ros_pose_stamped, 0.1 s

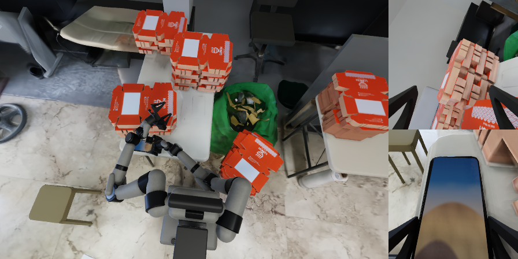R 358 337 13, -1 82 -57, 100 1 0, 84. L 493 207 309, 73 -68 5, -23 -32 -92, 89. Camera -35 14 1244, 41 2 -91, 10 -99 2
right_pose: {position: {x: 0.3576, y: 0.3373, z: 0.0134}, orientation: {x: -0.625, y: -0.629, z: -0.324, w: 0.329}}
right_gripper: {position: 0.0844}
left_pose: {position: {x: 0.4930, y: 0.2066, z: 0.3087}, orientation: {x: -0.396, y: 0.563, z: -0.710, w: 0.149}}
left_gripper: {position: 0.0893}

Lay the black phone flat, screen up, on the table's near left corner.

right_pose: {position: {x: 0.3610, y: 0.3353, z: 0.0108}, orientation: {x: -0.629, y: -0.627, z: -0.326, w: 0.323}}
right_gripper: {position: 0.0480}
left_pose: {position: {x: 0.4930, y: 0.2068, z: 0.3087}, orientation: {x: -0.396, y: 0.563, z: -0.710, w: 0.149}}
